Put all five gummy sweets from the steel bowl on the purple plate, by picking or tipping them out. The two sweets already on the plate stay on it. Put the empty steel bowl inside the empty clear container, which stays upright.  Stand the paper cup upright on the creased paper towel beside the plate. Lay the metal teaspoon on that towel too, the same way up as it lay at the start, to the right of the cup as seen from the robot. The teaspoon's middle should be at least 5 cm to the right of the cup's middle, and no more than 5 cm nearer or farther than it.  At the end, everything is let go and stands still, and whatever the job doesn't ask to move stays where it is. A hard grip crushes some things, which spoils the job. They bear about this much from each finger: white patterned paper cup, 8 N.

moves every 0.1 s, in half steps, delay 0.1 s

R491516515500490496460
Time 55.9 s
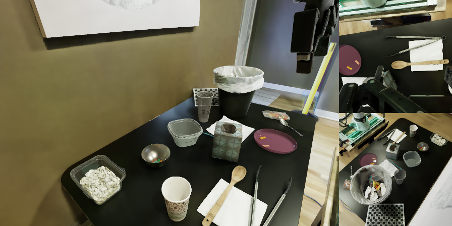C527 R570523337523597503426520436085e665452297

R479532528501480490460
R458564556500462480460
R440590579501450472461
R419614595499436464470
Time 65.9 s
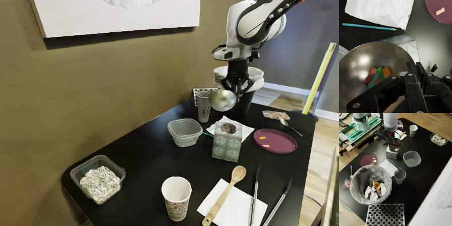C527 R576578417508599493583490445006e630447342

R694572462504502502495
R688580464
R680588465502502502495
R676592464
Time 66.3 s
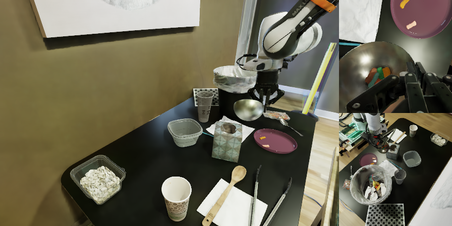C527 R603589412507599492583490445006e633445336

R662590469500500502495
R649588472498498502495
R622578487485498507495
R599572499475498512495
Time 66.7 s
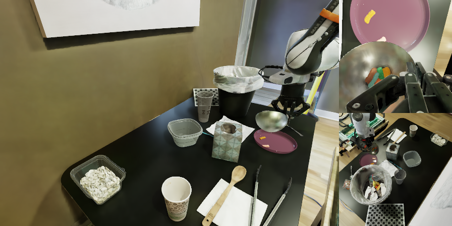C527 R626601407505599489582490444006e637446342

R570558525458498520495
R546550543443500527495
R531544559431500534495
R523546571424500539495
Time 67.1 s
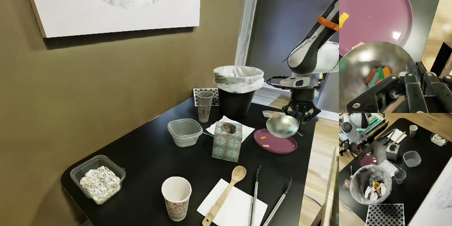C527 R636605409496594466584485448006e644451357

R520550566424502539495
R516554560426502537495
R512552543435502532495
R507546531441502529495e578656628
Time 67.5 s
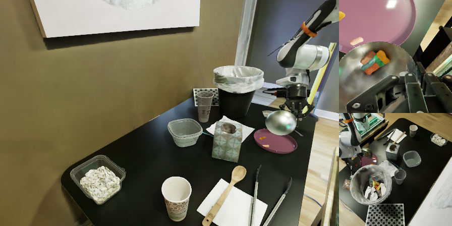C527 R638608416481574436587482454006e653466379

R502536516445502525495e575646602
R501526508450502523495
R508520505452500520495
R510516501454498518495
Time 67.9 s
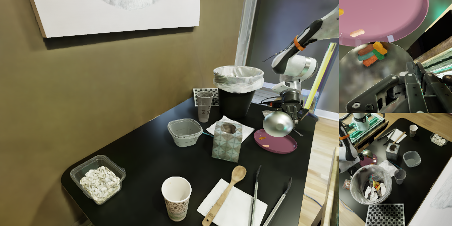C527 R637610416471552420588482457006e660484392

R510512499456498516495e550632547
R508510499458498516495e549630539
R510510501465498513495
R514510501471500507495
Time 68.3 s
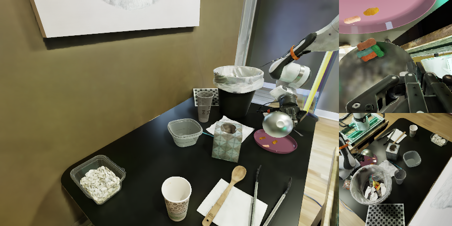C527 R635609415468532411591484462006e664497398

R516512502480500500495
R514512501488498497495e524548506
R514510501493498493495e520532502
R514508501495498493495
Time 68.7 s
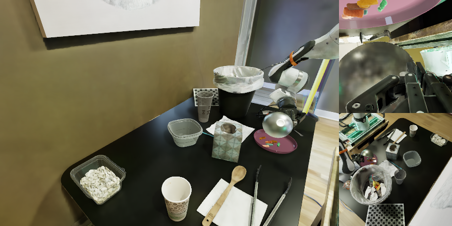C527 R635609416467525409591485462006e667505400

R516508498495498493495
R516510496495498491495
R513510495497498494495
R506510497
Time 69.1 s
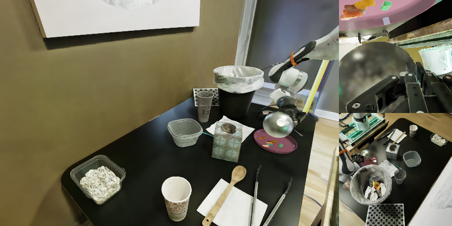C527 R637610416468524408591482463006e668506400

R502504498
hold
hold
hold
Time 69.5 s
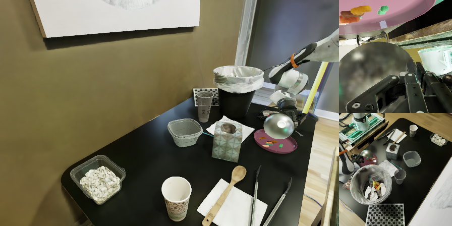C527 R637611415468524408591481463006e669508400

hold
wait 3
R502480502511500495495
R504460504521500490495
R495422512528506479495
